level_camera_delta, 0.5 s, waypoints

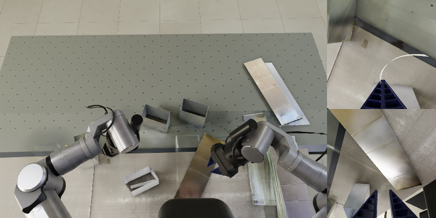R 175 1019 269, -33 95 0, 50 17 -85, 19. L -174 1022 339, -18 97 14, 87 9 49, 1. Camera 1174, 0 89 46, 100 0 0

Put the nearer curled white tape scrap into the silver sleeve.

R500500500500500500501 L564489395458540493499
